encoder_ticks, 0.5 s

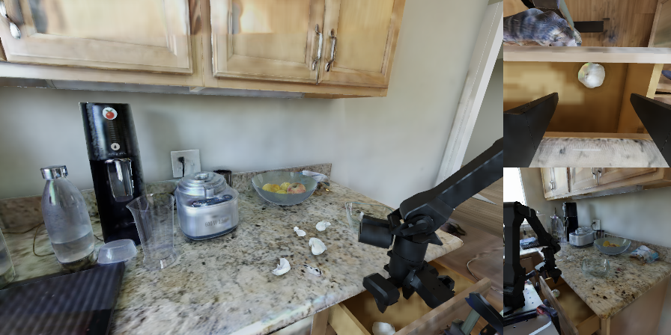R joints 40 108 50 -34 0 -139, 215 180 -35, -1 -2 -100, 0 100 -2, 86. Camera 4 661 422, 88 -37 -29, -39 -92 2
2507,3272,2621,1665,2052,461,86

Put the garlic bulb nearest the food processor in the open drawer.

2502,3202,2838,1381,2060,462,86
